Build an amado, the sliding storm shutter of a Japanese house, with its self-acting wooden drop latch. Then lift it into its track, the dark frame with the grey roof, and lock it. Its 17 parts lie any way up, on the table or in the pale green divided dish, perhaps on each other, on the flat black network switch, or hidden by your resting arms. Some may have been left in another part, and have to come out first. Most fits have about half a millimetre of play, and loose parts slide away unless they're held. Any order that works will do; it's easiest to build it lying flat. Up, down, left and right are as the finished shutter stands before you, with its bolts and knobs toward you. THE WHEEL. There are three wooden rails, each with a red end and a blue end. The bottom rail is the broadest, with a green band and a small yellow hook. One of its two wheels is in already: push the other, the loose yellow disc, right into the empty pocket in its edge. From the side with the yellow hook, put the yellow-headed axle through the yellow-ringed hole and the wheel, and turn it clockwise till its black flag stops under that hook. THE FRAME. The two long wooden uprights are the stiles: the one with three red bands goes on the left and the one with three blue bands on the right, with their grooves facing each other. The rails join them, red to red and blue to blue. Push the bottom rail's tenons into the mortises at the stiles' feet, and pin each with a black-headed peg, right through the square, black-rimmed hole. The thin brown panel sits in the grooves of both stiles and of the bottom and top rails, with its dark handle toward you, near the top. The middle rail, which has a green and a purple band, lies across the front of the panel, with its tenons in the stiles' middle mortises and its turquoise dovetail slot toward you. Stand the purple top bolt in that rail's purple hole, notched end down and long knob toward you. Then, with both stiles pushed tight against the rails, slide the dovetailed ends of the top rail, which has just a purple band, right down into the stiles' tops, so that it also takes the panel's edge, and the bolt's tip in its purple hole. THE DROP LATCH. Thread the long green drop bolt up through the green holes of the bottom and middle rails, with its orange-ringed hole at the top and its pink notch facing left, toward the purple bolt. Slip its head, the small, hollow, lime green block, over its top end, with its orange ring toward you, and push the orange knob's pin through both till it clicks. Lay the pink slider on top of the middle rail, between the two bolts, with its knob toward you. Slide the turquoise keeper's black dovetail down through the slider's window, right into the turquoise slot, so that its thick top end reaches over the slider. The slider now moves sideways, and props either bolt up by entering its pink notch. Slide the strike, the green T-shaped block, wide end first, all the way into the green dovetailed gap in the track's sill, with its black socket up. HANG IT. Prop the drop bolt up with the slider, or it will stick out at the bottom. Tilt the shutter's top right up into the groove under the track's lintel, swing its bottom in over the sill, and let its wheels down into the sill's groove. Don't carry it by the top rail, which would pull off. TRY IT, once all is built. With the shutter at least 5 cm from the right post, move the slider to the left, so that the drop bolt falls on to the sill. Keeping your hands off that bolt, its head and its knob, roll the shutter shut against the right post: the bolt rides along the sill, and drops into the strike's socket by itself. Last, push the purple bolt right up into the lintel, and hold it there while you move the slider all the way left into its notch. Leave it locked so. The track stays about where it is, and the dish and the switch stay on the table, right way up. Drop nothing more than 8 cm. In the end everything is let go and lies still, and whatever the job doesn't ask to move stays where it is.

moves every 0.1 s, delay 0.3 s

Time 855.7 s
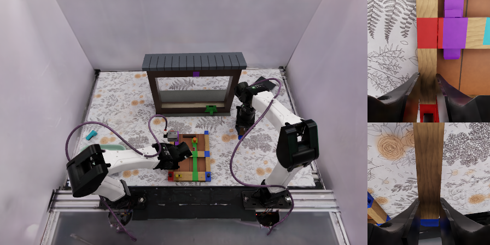C559 R558716364505600506598496483022 L478734335497587549600503500020

R464508504500465507490 L492510492496500503490
R463510508500465507490 L492510492496500504490
R461513511500463507490 L492510492496500504490
R458514512500460506490 L492510492496500503490
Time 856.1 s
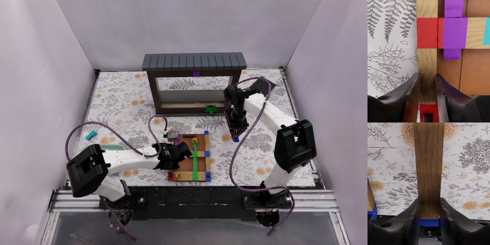C559 R548715362500600508598499518022 L478734335497587549600503500020

R452515515501454507490 L492510492496500503490
R447516519502450508490 L492510492496500503490
R443518524503445509490 L492510492496500504490
R442520528504443509490 L492510492496500503490
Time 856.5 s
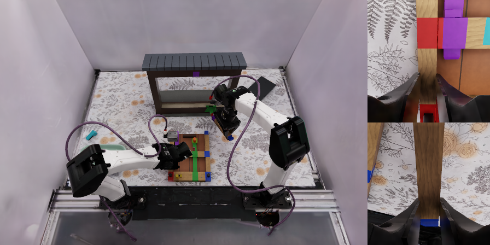C559 R540716364495600508589501546022 L478734335497587549600503500020

R442522532505442509490 L492510492496500503490
R442523534505442510490 L492510492496500504490
R449524531504449509490 L492510492496500504490
R455524527503455509490 L492510492496500503490
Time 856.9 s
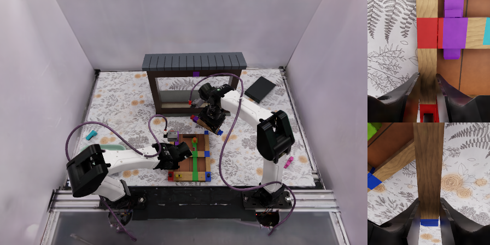C559 R524719372486599507552501586022 L478734335497587549600503500020

R468529516501468507490 L492510492496500503490
R477533508499478506490 L492510492496500503490
R483537501498486505490 L492510492496500504490
R485542499497491505490 L492510492496500504490
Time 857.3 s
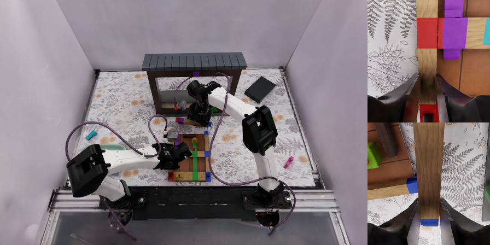C559 R513723381480598505516498599022 L478734335497587549600503500020

R487538496496494504490 L492510492496500503490
R487533495496495504490 L492510492496500503490
R487524495496495504490 L492510492496500504490
R488520495496496505490 L492510492496500504490
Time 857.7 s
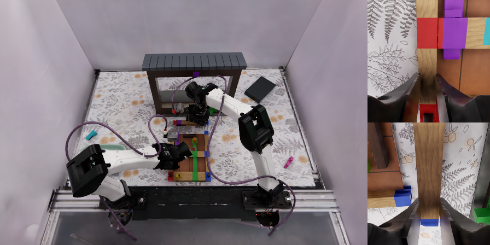C559 R512729383479598504505497600022 L478734335497587549600503500020

R489519494496496504490 L492510492496500504490
R489519493495496504490 L492510492496500503490
R491518493495497503490 L492510492496500503490
R493514494496497502490 L492510492496500503490
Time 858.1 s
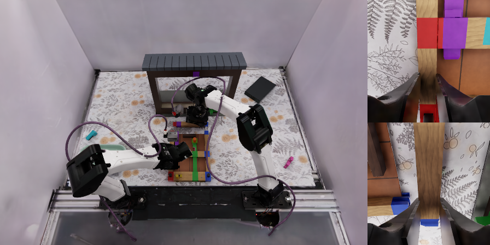C559 R511730383478597505504496600022 L478734335497587549600503500020

R497507497 L492510492496500503490
L492510492496500504490
R500497501 L492510492496500504490
R501497501 L492510492496500503490
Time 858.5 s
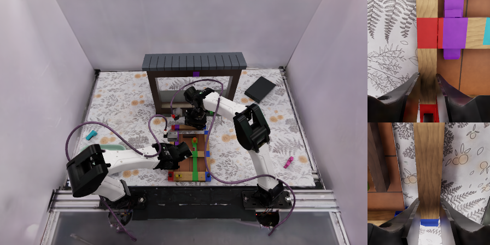C559 R509735382476597500501500600022 L478734335497587549600503500020

R501497501 L492510492496500503490
R501497501 L492510492496500504490
R501497501 L492510492496500503490
R501497501 L492510492496500503490
R501497501 L492510492496500504490
R501497501 L493510492496500503490
R501497501 L492510492496500503490
R501497501 L492510492496500504490
R501497501 L492510492496500504490
R501497501 L492510492496500503490
R501497501 L493510492496500503490
R500497502 L492510492496500504490
R500497502 L492510492496500504490
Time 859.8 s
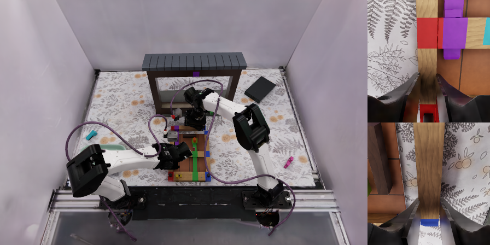C559 R508736381475597499500501600022 L478734335497587549600503500020

R500497502 L492510492496500504490
R500498502 L492510492496500503490
R500498501 L492510492496500503490
R500498501 L492510492496500504490
R500499499 L492510492496500504490
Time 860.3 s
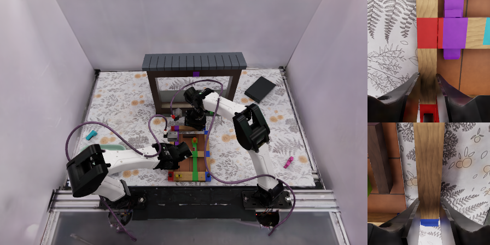C559 R508736381475597499500501600022 L478734335497587549600503500020

R501500498 L492510492496500503490
R502500496 L493510492496500503490
R502501494500500499490 L493510492496500503490
R502501494 L492510492496500503490
R502500495 L492510492496500503490
R501500495 L493510492496500503490
R501500495 L492510492496500504490
R501500495 L492510492496500503490
R501500495 L492510492496500503490
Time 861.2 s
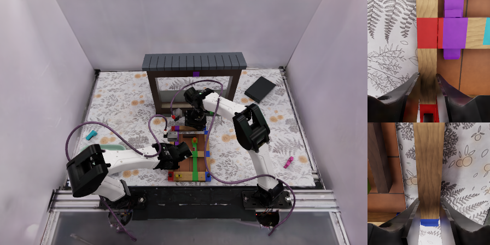C559 R509736381476597499500501600022 L478734335497587549600503500020

R501500495 L492510492496500504490
R500500496 L492510492496500504490
L492510492496500504490
L492510492496500503490
L492510492496500503490
L492510492496500503490
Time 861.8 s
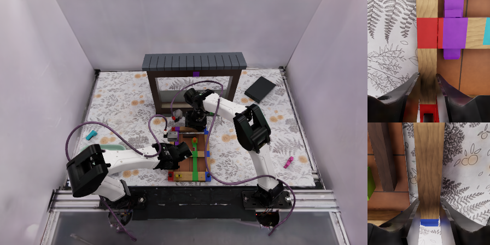C559 R509736380476597499500501600022 L478734335497587549600503500020

R500501499 L492510492496500504490
R499502497 L492510492496500503490
R500502498 L492510492496500504490
R500501498 L492510492496500504490
L492510492496500503490
L493510492496500503490
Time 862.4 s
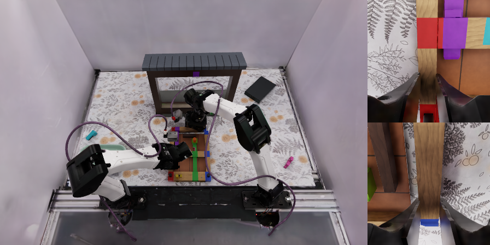C559 R509736379476597499501501600022 L478734335497587549600503500020

L492510492496500504490
L492510492496500503490
L492510492496500503490
L492510492496500503490
L492510492496500504490
L492510492496500504490
L492510492496500503490
L493510492496500503490
L493510492496500504490
L492510492496500503490
L492510492496500503490
L492510492496500504490
L492510492496500504490
L492510492496500503490
R500501498 L492510492496500503490
R501501497 L492510492496500503490
R501501497 L492510492496500504490
R500501498 L492510492496500503490
L493510492496500503490
L492510492496500503490
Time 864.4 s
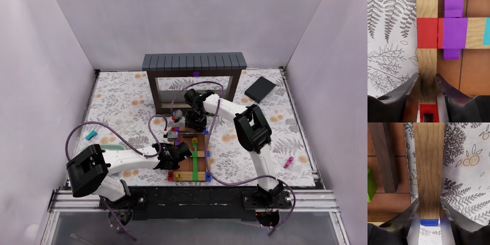C559 R509736379476597500501500600022 L478734335497587549600503500020

L492510492496500503490
L492510492496500504490
L492510492496500503490
L492510492496500503490
R501500498 L492510492496500504490
R501500497500501499490 L492510492496500504490
R501500497 L492510492496500503490
R501501497 L492510492496500503490
R501501498 L492510492496500503490
R501501498 L492510492496500504490
R501501498 L492510492496500504490
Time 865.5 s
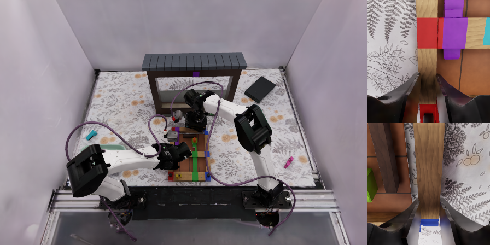C559 R509736379476597501501500600022 L478734335497587549600503500020

R501501498 L492510492496500503490
R501501498 L492510492496500503490
L492510492496500504490
L492510492496500504490
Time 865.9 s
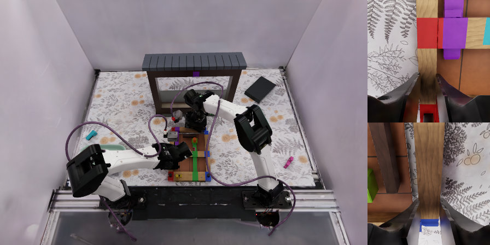C559 R509736379476597501502499600022 L478734335497587549600503500020

L492510492496500503490
L492510492496500503490
L492510492496500504490
L492510492496500504490
L492510492496500503490
L492510492496500503490
R501500498 L492510492496500503490
R502500497 L492510492496500504490
R502500497 L493510492496500503490
R501500497 L493510492496500503490
L492510492496500503490
R501499504 L492510492496500504490
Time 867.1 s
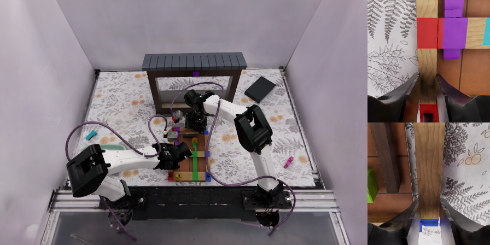C559 R509736378476597501502500600022 L478734335497587549600503500020

R501499505 L492510492496500504490
R501500504 L493510492496500503490
R501499504 L492510492496500503490
R500499504 L492510492496500503490
R500499504 L492510492496500504490
R500499503 L492510492496500504490
R499499503 L493510492496500503490
R498499502 L493510492496500503490
R498500502 L492510492496500504490
R498500502 L492510492496500503490
R498499502 L492510492496500503490
R499499502 L493510492496500504490
R499500502 L492510492496500504490
R499500502 L492510492496500504490
L493510492496500503490
R500500499 L492510492496500503490
R500501497 L492510492496500503490
R500501495 L492510492496500504490
R500502493 L492510492496500504490
R500502493 L492510492496500503490
R501502493 L493510492496500503490
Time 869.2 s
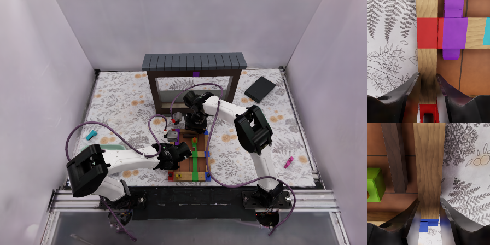C559 R509736377477597500501500600022 L478734335497587549600503500020

R501502494 L492510492496500503490
R502502494 L492510492496500503490
R502502494 L492510492496500504490
R502502494 L492510492496500504490
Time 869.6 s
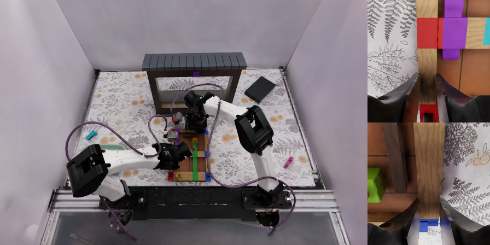C559 R509736377476597501501499600022 L478734335497587549600503501020

R502502495 L492510492496500503490
R501502496 L492510492496500503490
R501502496 L493510492496500503490
R501502496 L493510492496500504490
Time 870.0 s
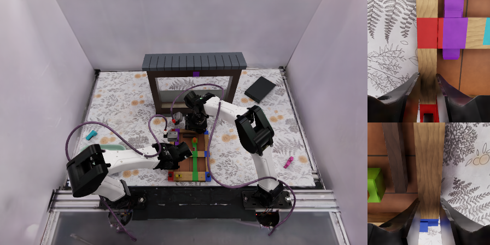C559 R509736377476597501501499600022 L478734335497587549600503501020

R501502496 L492510492496500504490
R501502497 L492510492496500503490
R502502497 L492510492496500503490
R501502497 L492510492496500504490
R501501497 L492510492496500504490
R501501497 L492510492496500503490
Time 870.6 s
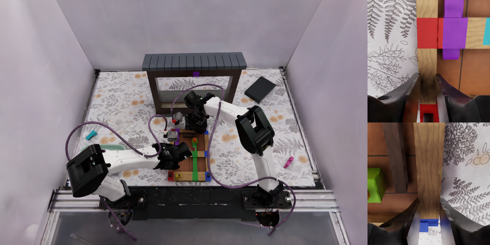C559 R509736377476597502501499600022 L478734335497587549600503501020

R501501499 L492510492496500503490
R500500501 L492510492496500504490
R500499503 L492510492496500504490
R500498506 L492510492496500503490
R499498506 L492510492496500503490
R499498506 L492510492496500503490
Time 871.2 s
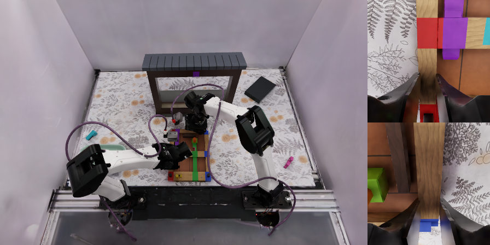C559 R509736376476597501502500600022 L478734335497587549600503501020

R499498507 L492510492496500504490
R499498507 L493510492496500503490
R499498507 L492510492496500504490
R499498507 L492510492496500504490
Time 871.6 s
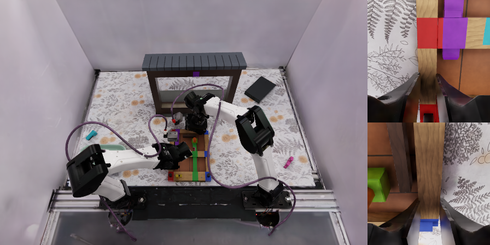C559 R509736376476597500503501600022 L478734335497587549600503500020

R499499507 L492510492496500504490
R499499507502498501490 L492510492496500503490
R499500506503498502490 L492510492496500503490
R498500506503498502490 L492510492496500503490
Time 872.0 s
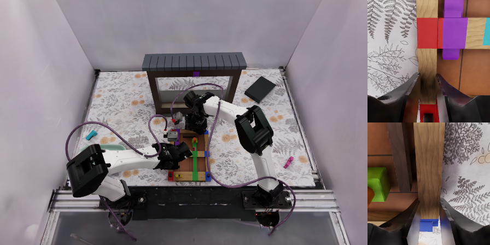C559 R509736376477597499503502600022 L478734335497587549600503500020

R497500504502499502490 L492510492496500504490
R498500504 L492510492496500504490
R498500503 L492510492496500503490
R498500503 L492510492496500503490
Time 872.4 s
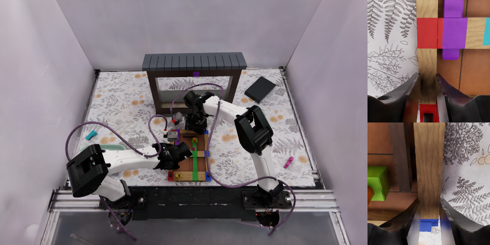C559 R509736376477597498500502600022 L478734335497587549600503500020

R498500502 L492510492496500504490
R498500502 L492510492496500504490
R498500502 L492510492496500503490
R499500502 L492510492496500503490
R499500502 L492510492496500503490
R499499502 L492510492496500503490
R499499502 L492510492496500504490
R499499502 L492510492496500504490
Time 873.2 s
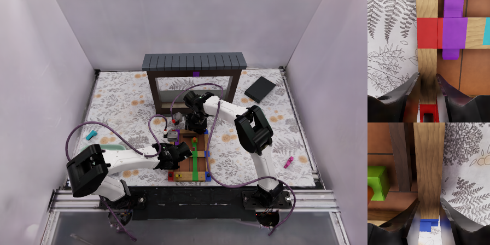C559 R509736376477597498500502600022 L478734335497587549600503500020

R499499502 L492510492496500503490
R499499502 L492510492496500503490
R499499502 L492510492496500504490
R501499499 L492510492496500504490
R502499497501501499490 L492510492496500503490
R502499496 L492510492496500503490
R502500496 L492510492496500504490
R503500497 L492510492496500504490
R504499497 L492510492496500504490
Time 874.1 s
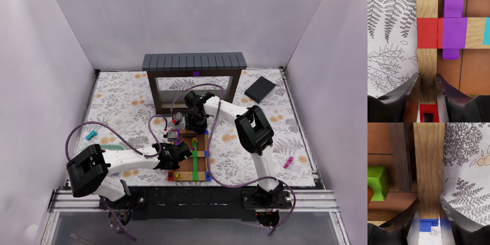C559 R509736376476597499500501600022 L478734335497587549600503500020

R504499497 L492510492496500504490
R503499497 L492510492496500503490
R504500497 L492510492496500503490
R504500498 L492510492496500504490
R504499498 L492510492496500504490
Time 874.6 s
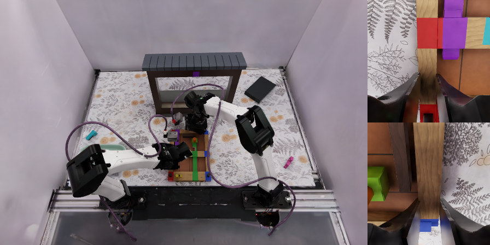C559 R509736376475597500500500600022 L478734335497587549600503500020

R504500497 L492510492496500503490
R503499497 L492510492496500503490
R503500497 L493510492496500503490
R503499497 L492510492496500504490
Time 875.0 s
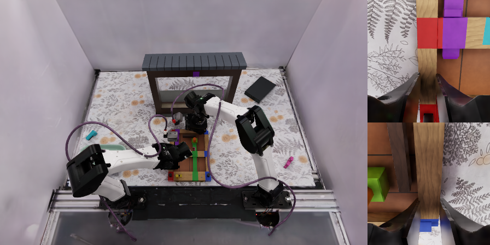C559 R509736376475597500501500600022 L478734335497587549600503500020

R503500497 L492510492496500503490
R503499498 L492510492496500503490
R502499498 L492510492496500503490
R502499499 L492510492496500503490
R502499498 L492510492496500504490
R502499499 L492510492496500504490
R502499499 L492510492496500503490
R501499499 L492510492496500503490
R501500498 L492510492496500504490
L492510492496500503490
L492510492496500503490
L492510492496500504490
R502500499 L492510492496500504490
R501500495498499500490 L492510492496500504490
R501501492497499499490 L492510492496500503490
R501501489496498499490 L492510492496500503490
R501502486495498499490 L492510492496500504490
R502503483494498499490 L492510492496500504490
R502503481493498498490 L492510492496500504490
R502503481493498498490 L492510492496500503490
R502503482493498498490 L492510492496500503490
R502503482493498499490 L492510492496500503490
R502503483493498499490 L492510492496500504490
R502504483493498499490 L492510492496500504490
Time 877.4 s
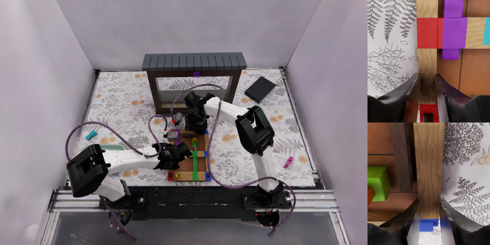C559 R509736375476597500501500600022 L478734335497587549600503500020

R502504483493498499490 L492510492496500504490
R502503483494498499490 L492510492496500504490
R502503484494498499490 L492510492496500504490
R502503487495498499490 L492510492496500504490
R501503491496499499490 L492510492496500504490
R501503491496499499490 L492510492496500504490
R502503487495499499490 L492510492496500504490
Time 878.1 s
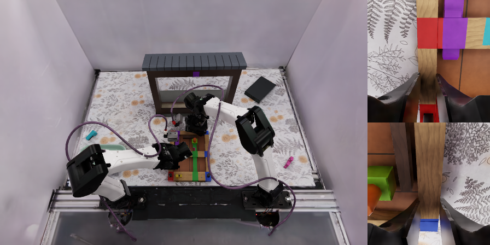C559 R510736374477597498501502600022 L478734335498587549600503500020

R503504484494499499490 L492510492496500504490
R503504482493498498490 L492510492496500504490
R503504480493498498490 L492510492496500504490
R503504478492498498490 L492510492496500504490
R504505475492498497490 L491510492496500504490
R504505476492498498490 L491510493496499504490
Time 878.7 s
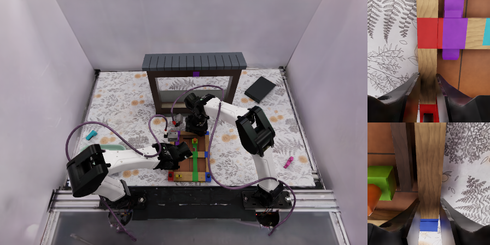C559 R510736373477597498502502600022 L478734335498587549600503500020

R503505477492497498490 L491510493496499504490
R503505478492497498490 L491510493496499504490
R502504479492496497490 L491510493496499504490
R502504479492496497490 L491510493496499504490
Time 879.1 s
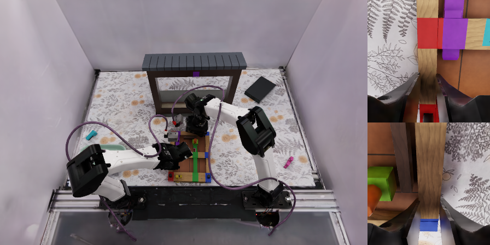C559 R510736372477597498503503600022 L478734334498587549600503499020

R502504479492496498490 L491510493496499504490
R502505479492496498490 L491510493496499504490
R502505479492496497490 L491510493496499504490
R502504479492496497514 L491510493496499504490
R502504479492496498509 L491510493496499504490
R502504479492496498508 L491510493496499504490
R501504485493499499500 L491510493496499504490
R500504485493501499500 L491510493496499504490
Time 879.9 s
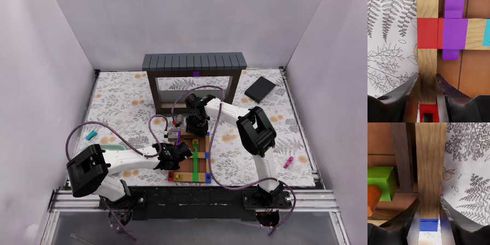C559 R511736372477597497501503600028 L478734334498587549600503499020

R500504485493501499500 L491510493497499504490
R500504491495502500500 L491510494497499504490
R500502497497503500500 L491510493496499504490
R499501502499504501500 L491510493496499504490
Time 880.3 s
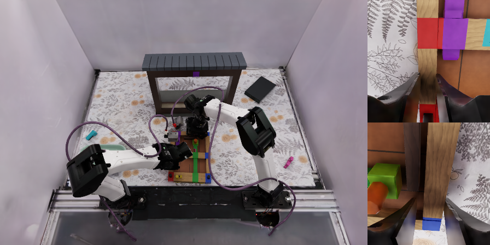C559 R511736371478598496498504600033 L478734334498587549600503499020

R499500507501505501500 L490510493497499504490
R499496509502505502500 L491510493497499504490
R500491510503506502500 L491510494497499504490
R501483506502505502500 L491510494497499504490
R502474503502505502500 L490510493496499504490
R503463495502505502500 L490510494496498504490
R502455490503505503500 L490510494497498504490
R498460493503505504500 L489510494497497504490
R493470497503504505500 L489510495498496504490
R487487512506504506500 L489510495498496504490
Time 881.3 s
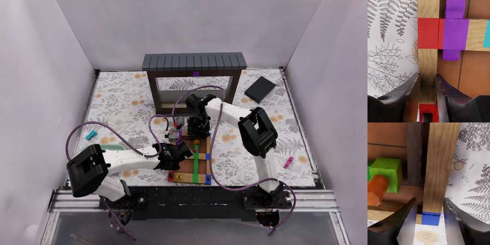C559 R514731368481598495500505600032 L479734334499588548600502497020

R485498522508504506500 L489510495498496504490
R483500526509504507500 L489509495498496504490
R481500528510504508500 L489510495498496504490
R481500528510504508500 L489510495498496504490
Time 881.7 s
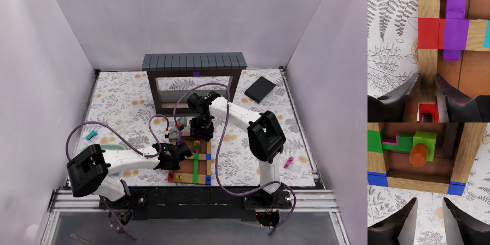C559 R517724361484598490500510599031 L479734334499588548600502497020

R482500527510503508500 L489510495498496504490
R483500524509502507500 L489509495498496504490
R486501520507501505500 L489509495498496504490
R490502515505500504500 L489510495498496504490
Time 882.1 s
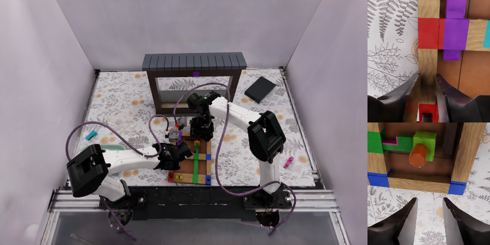C559 R516723362482598492502509600031 L479734334499588548600502497020

R494503511504500502500 L489510495498496504490
R499503506 L489509495498496504490
R501501502 L489509495498496504490
R503501500 L489510495498496504490
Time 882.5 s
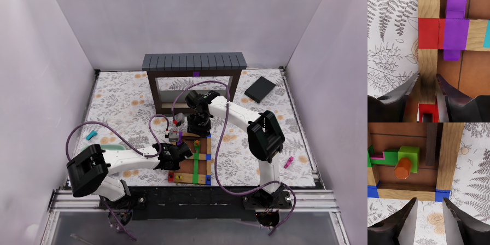C559 R512723366478597497503504600031 L479734334499588548600502497020

R504502499 L489510495498496504490
R504502498 L489509495498496504490
R504501498 L489509495498496504490
R503502497 L489509495498496504490
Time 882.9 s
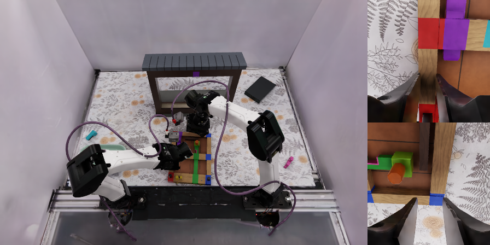C559 R511723367476597499503502600031 L479734334499588548600502497020

R503502497 L489510495498496504490
R503501497 L489509495498496504490
R502501498 L489510495498496504490
L489510495498496504490
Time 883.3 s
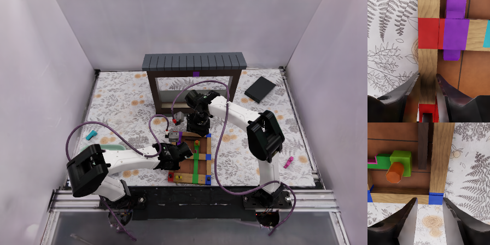C559 R511723367477597499503501600031 L479734334499588548600502497020

L489509495498496504490
L489509495498496504490
R523492492499514499500 L492506496498497503490
R545484486499528499500 L496503498499498502490
R564477481500541499500 L499501499500499501490
R567464484505548501500 L502498500501500500490
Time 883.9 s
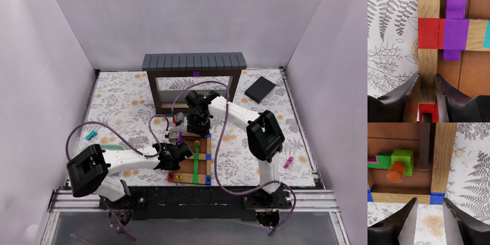C559 R512724367477597499503502600031 L479734334499588548600502497020

R564463485507550502500 L502498500501500500528
R563472484506551501500 L502498501501500500528
R565481483503551500500 L501498501501500500526
R567487482502551500500 L503497502
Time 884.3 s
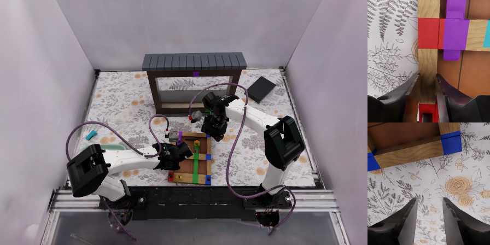C559 R533720360482598503538504593031 L479734334499588548600502497020

R568489480502551500506 L504496502
R568491478502551500506 L504496502
R568493478502550499506 L504496502
R568497478502550499500 L504496502
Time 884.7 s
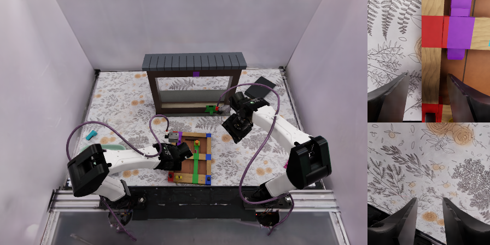C559 R557714354488598515581501558032 L478735333498588547600504497047

R569501478502549499500 L504496502
R569504477502548498500 L504496502
R569506478502547498500 L503490501
R569508479503546498500 L503485499
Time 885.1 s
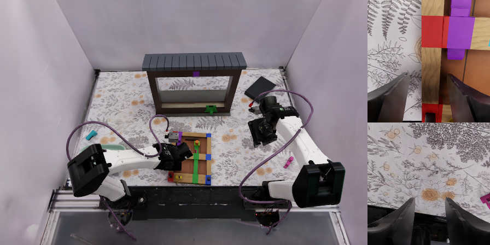C559 R577713348496598521599500516037 L478735333498588547600504497047

R569512481503546498500 L501475495
R571513484505545496500 L499468492
R549509494505531496500 L496476492
R529506502504516496500 L493487494
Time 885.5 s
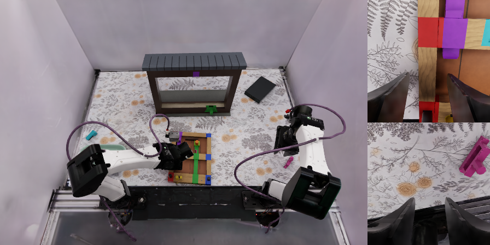C559 R599716338507598518594500465037 L479732334499587548600503497047

R511501508503505497500 L491499495498499503500
R505499509503501497500 L492503496498499503500
R504499508502501498500 L495502497
R504500507 L496502498
